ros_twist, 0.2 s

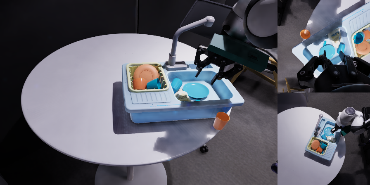R 580 -15 151, 25 5 -97, 84 48 25, 49. Camera 328 465 502, 59 -48 -65, -61 -79 3

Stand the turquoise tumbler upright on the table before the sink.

twist: {linear: {x: 0.097, y: -0.011, z: -0.024}, angular: {x: 0.21, y: -0.01, z: -0.15}}
gripper: {position: 0.050}
